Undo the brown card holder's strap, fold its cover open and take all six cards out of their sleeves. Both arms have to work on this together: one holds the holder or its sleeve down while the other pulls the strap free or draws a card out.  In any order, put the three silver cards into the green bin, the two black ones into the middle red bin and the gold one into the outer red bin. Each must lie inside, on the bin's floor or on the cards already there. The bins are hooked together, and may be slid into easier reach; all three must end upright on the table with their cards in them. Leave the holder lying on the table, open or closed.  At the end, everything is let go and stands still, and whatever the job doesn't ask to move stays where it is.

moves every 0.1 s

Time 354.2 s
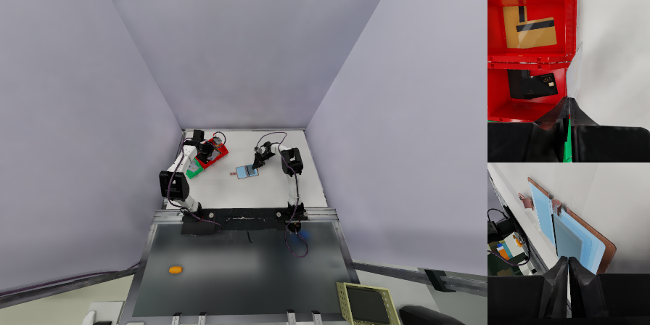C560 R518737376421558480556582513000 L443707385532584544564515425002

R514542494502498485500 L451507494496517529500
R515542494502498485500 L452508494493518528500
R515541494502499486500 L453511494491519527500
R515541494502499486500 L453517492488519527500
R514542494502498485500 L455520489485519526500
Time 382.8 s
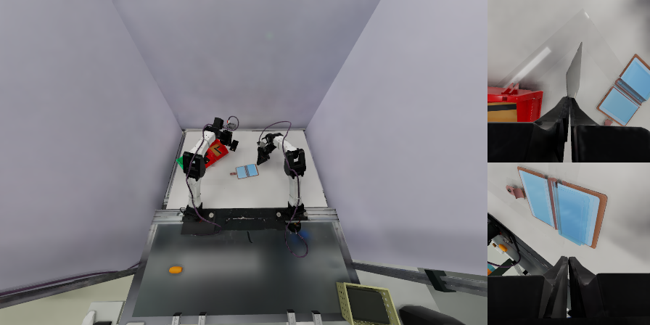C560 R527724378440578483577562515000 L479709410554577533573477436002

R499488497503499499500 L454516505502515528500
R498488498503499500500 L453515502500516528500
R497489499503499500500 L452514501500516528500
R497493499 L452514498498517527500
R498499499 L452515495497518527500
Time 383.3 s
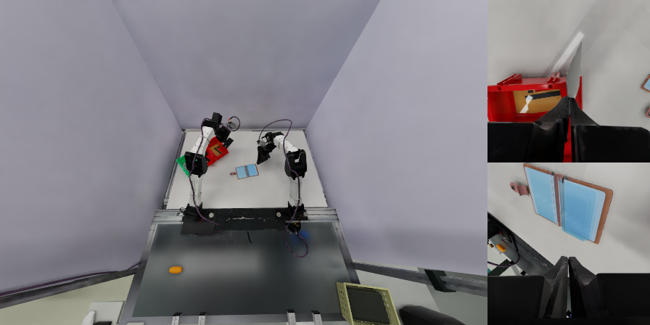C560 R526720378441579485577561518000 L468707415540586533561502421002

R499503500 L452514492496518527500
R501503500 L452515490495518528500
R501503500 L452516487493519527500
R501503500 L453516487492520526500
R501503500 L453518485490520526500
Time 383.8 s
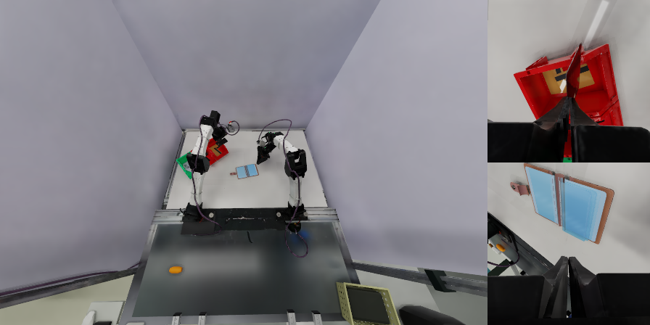C560 R526720377441579485577561518000 L456705417525592530537519409002

R500503500 L453520481489520526500
R500503500 L453519478487521526500
R500503500 L455517477487521525500
R500503500 L456515477487522524500
R500503500 L456514477487522523500
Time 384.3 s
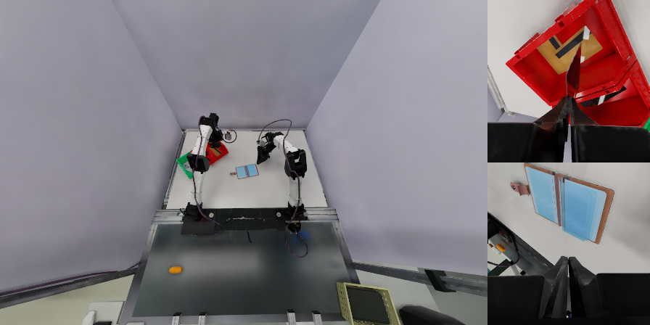C560 R526720377441579485577561518000 L445711412509598516507516402002

R500503500 L456505475489522522500
R500503500 L458491479494523520500
R501503500 L457486478495523520504
R500502500 L455487476493523520500
R500502500 L457492475491521520500
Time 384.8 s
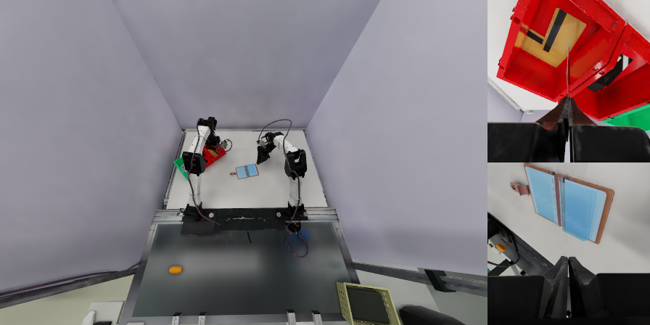C560 R526720377441579485577561518000 L436711406497599510476509403000

R500502500 L460495475490519519500
R500502500 L464497476491516517500
R501502500 L473496482493511513500
R500502500 L476496483494509511500
R500502500 L478497484494508510500
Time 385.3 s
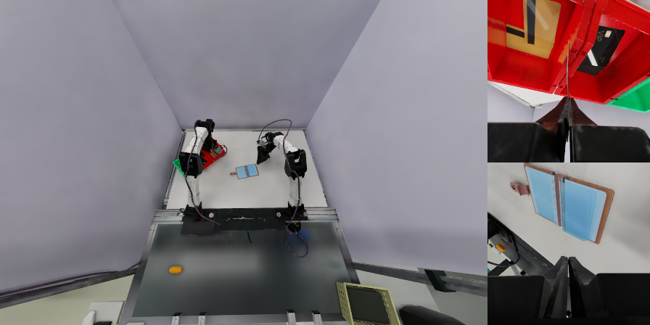C560 R526720377441579485577561518000 L430710402487599507459501409000

R500502500 L477498482493507510500
R500502500 L477497481493507510500
R500502500 L477498481493507510500
R500502500 L477497480493507511500
R500502500 L479497482493505510500
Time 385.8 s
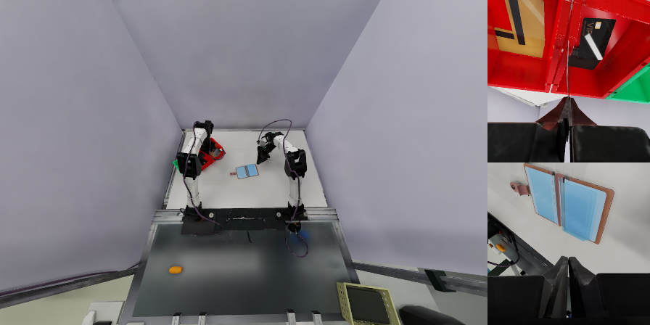C560 R526720377441579484577561518000 L427710399483598506450496414000

L482498485494502509500
L484498487495500507500
L485498487495499507500
L485499487495499506500
L485499486495499506500
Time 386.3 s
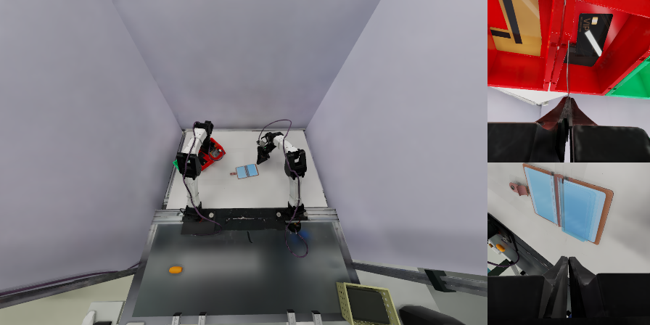C560 R526721377441579484577561518000 L426710399481598505448494415000

L486499487495499506500
L490498489496499504500
L495497493497500503500
L499498495
L500499497
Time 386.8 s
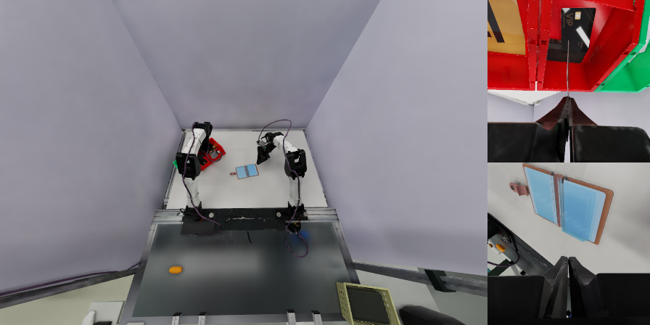C560 R526721377441579484577561518000 L422710396476597501449488415000

hold
hold
L502500501
L502501501
L502501502
L502501501
L502501501
L502501501
L501501501
L502501501
L501501501
L501500501
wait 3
L498502501505497494500
L495504501509495488500
L493504501514493483500
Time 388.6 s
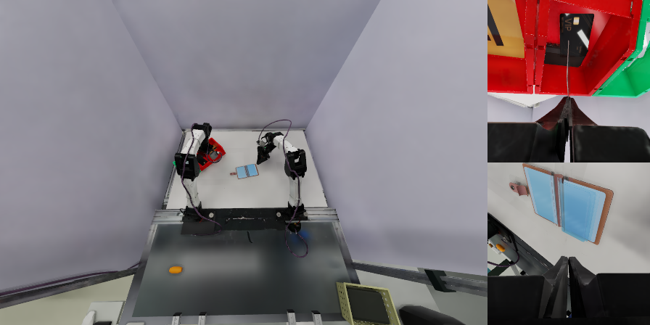C560 R526721377441579484577561518000 L422711394480598502451492413000

L491500504518492481500
L493499508520493480500
L497501510521494480500
L499502511522496480500
L499501510522496480500
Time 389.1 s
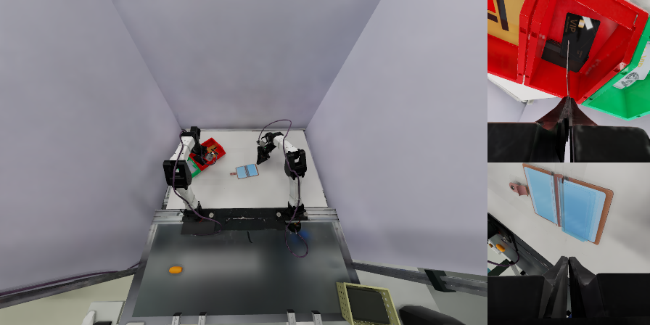C560 R526721377441579484577561518000 L417712390499598520460518410000

L499499511523497481500
L499497513523498482500
L502509515518500486500
L504521516512501491500
L505533517508501494500
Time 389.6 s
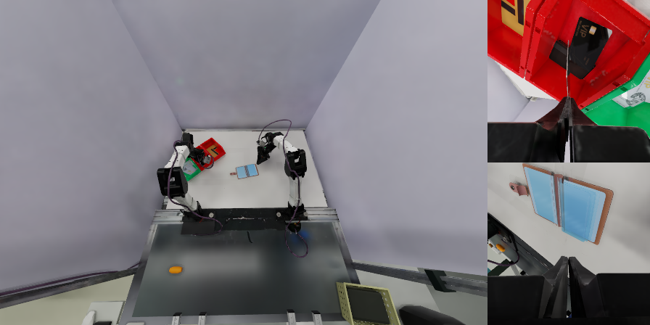C560 R526721377441579484577561518000 L416715389512592537467539414000

L504539515506501496500
L503536514505501496500
L502532514504501497500
L502521514503500497500
L501513512503500497500
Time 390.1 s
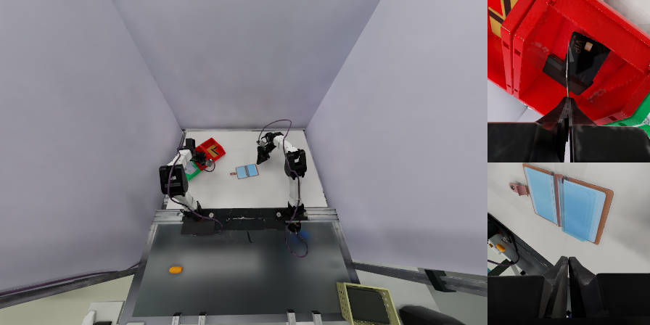C560 R526721377441579484577561518000 L416725391513591540467542415000

L502509510502500497516
L502509507501500497516
L502510505500500497514
L502511504499500497500
L502510503499500497500
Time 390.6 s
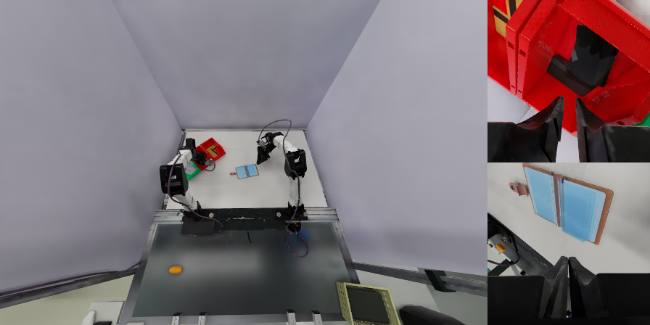C560 R526721377441579484577561518000 L417726393514590541467543416016

L501508501
L500503501
L498494498
L497487495
L497470493
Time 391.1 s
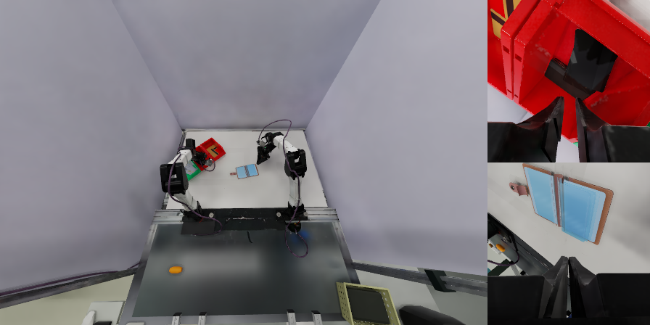C560 R526721377441579484577561518000 L417727392516590540468543416016

L497453492
L498431495
L498417497
L500437493
L501465488
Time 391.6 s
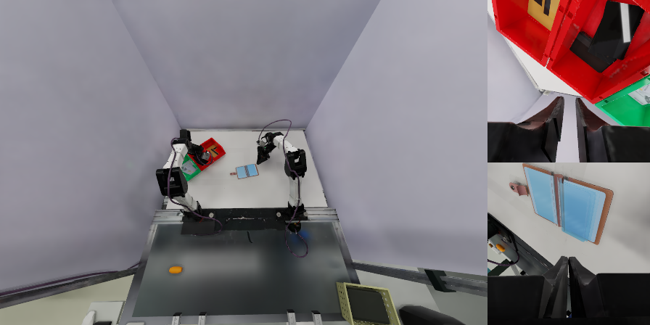C560 R526721377441579484577561518000 L416706394516588544469547417016

L501490484495501500500
L501496487496500500500
L500493493
L500492495
L500491497
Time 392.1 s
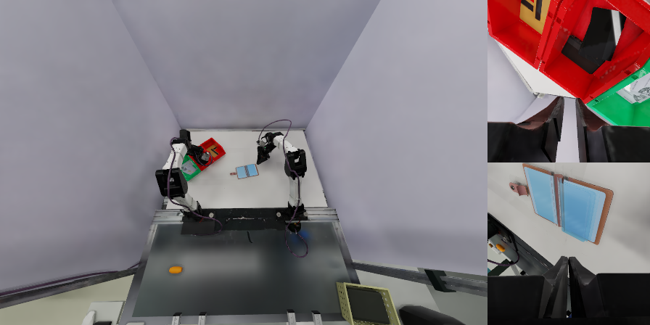C560 R526721377441579484577561518000 L416707391516591539469542415016

L499490499
L499490501
L499492502
L499496501
hold
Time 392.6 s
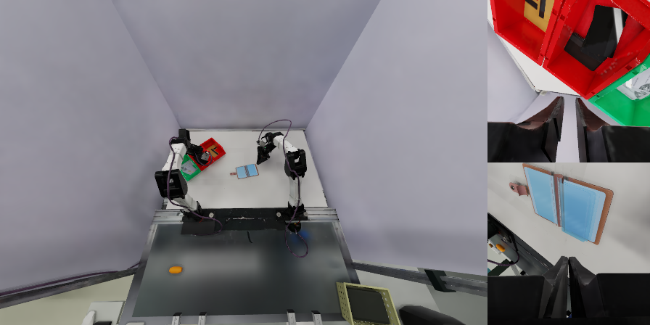C560 R526721377441579484577561518000 L416704391516590541469544416016

hold
hold
R500500500500500500530
R500500500500500500530
R500500500500500500525
hold
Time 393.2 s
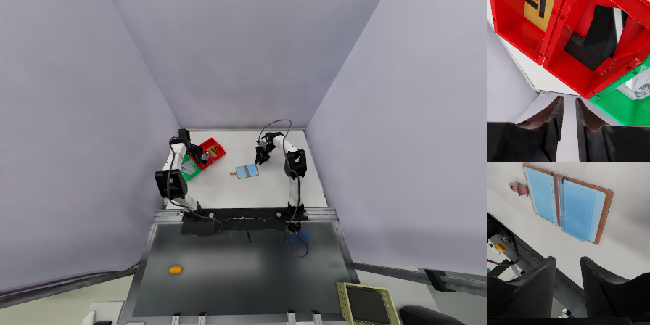C560 R526721377441579484577561518030 L416704391516590541469544416016

hold
hold
hold
hold
hold
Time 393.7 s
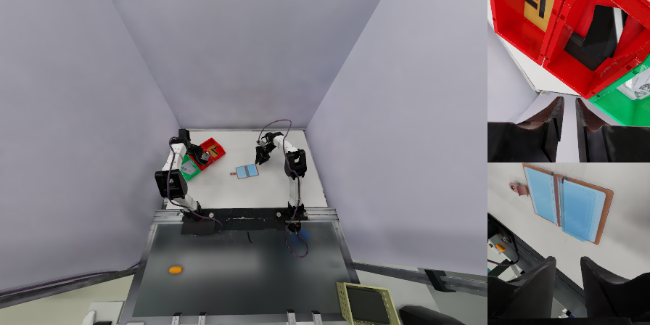C560 R526721377441579484577561518030 L416704391516590541469544416016

hold
hold
hold
hold
hold
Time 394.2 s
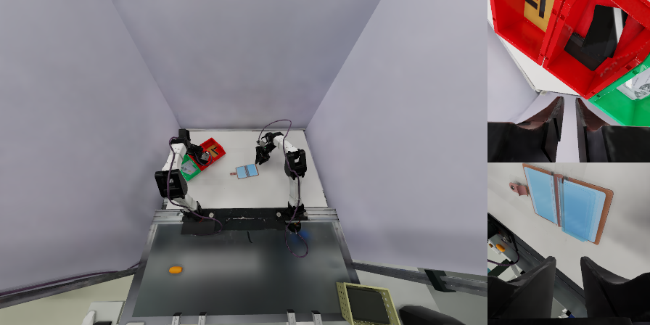C560 R526721377441579484577561518030 L416704391516590541469544416016

hold
hold
hold
hold
hold
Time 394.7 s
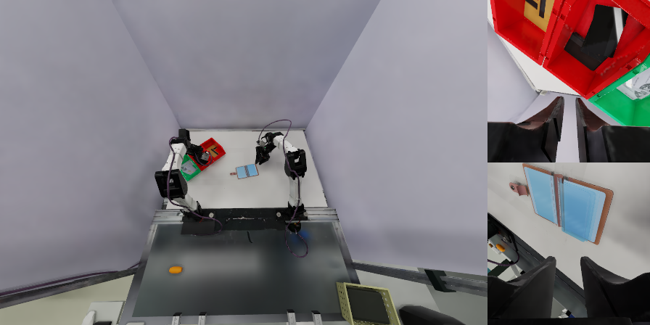C560 R526721377441579484577561518030 L416704391516590541469544416016

done
